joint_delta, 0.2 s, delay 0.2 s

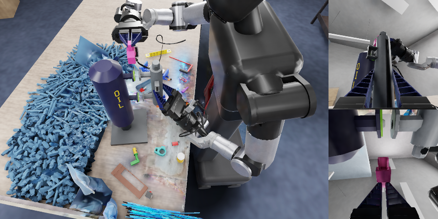R joints -42 -50 17 -100 -153 56 16, 362 -13 507, -4 98 18, -100 -4 0, 10. L joints 4 15 -47 -92 15 -69 109, 279 11 321, 56 -31 77, -48 -88 0, 44. Camera 278 469 887, -3 -53 -85, -100 5 0

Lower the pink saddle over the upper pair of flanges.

R500500500500500500500490 L492497502509504501498456
